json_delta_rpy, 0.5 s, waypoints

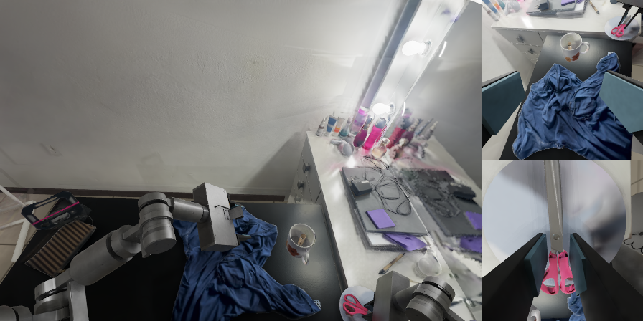R 221 -394 21, 4 6 -100, -87 49 0, 23. L 399 -9 239, 28 -59 -76, -96 -23 -18, 82. Base. Camera 78 -1 821, 69 -2 -72, -1 -100 1

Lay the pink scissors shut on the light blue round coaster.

{"right": {"position": {"x": -0.1, "y": -0.3, "z": -4.0}, "rotation": {"roll": 0.1, "pitch": 0.1, "yaw": 0.0}, "grip": 0.00}, "left": {"position": {"x": 0.0, "y": -0.1, "z": 0.3}, "rotation": {"roll": -0.1, "pitch": -0.1, "yaw": 0.0}}}
